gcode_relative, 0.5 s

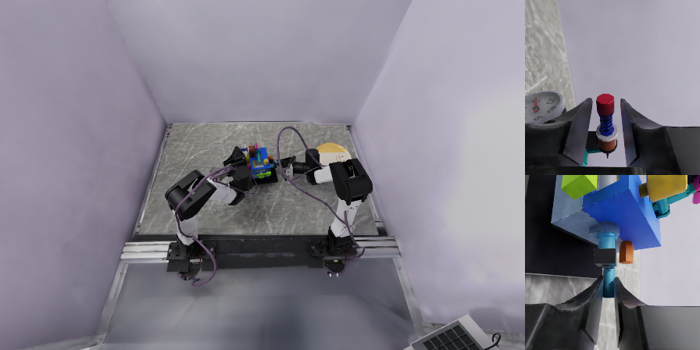R 406 -88 85, 30 92 -25, 50 7 86, 14. L 397 119 187, 89 45 1, 1 -3 100, 38. Camera -196 22 937, 53 -3 -85, -2 -100 2

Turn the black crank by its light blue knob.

T1 G91 G1 X-0.1 Y1.1 Z0.3 A0.0 B-0.4 C0.1 S0.0
T2 G91 G1 X0.0 Y0.0 Z0.0 A0.0 B0.0 C0.0 S33.3
